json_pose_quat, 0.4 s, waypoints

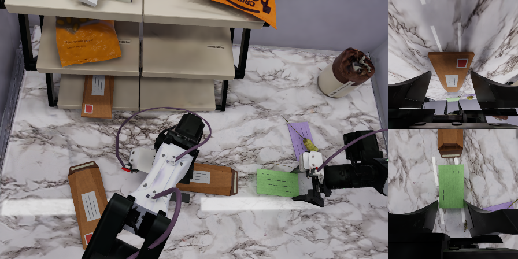R 299 -189 56, 6 73 -68, 99 -10 -3, 67. L 330 107 13, 1 -1 -100, 99 -11 2, 104. Camera 144 210 858, 35 -15 -92, -3 -99 15
{"right": {"position": [0.299, -0.189, 0.056], "rotation": [0.278, -0.683, -0.609, -0.291], "gripper": 0.067}, "left": {"position": [0.330, 0.107, 0.013], "rotation": [0.010, 0.745, 0.666, 0.001], "gripper": 0.104}}

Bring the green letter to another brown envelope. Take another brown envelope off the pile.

{"right": {"position": [0.297, -0.189, 0.058], "gripper": 0.056}, "left": {"position": [0.322, 0.113, 0.044], "rotation": [-0.018, 0.754, 0.656, -0.002]}}
